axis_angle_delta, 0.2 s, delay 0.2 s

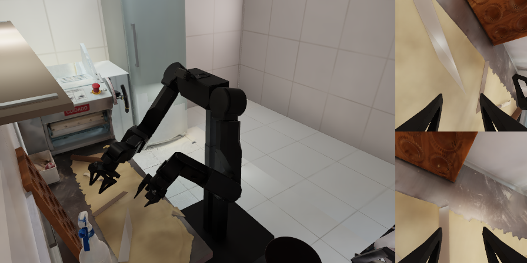R 553 48 118, 65 0 -76, 32 -91 28, 54. L 433 212 107, 64 -25 -73, 47 -62 63, 49. Camera 733 1026 867, -50 -72 -48, -82 57 0

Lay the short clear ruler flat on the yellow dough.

right position: -0.3 0.2 0.1; rotation: 0.84 0.13 0.53 1.0; gripper: 5.5
left rotation: -0.95 0.20 0.25 0.1; gripper: 5.0
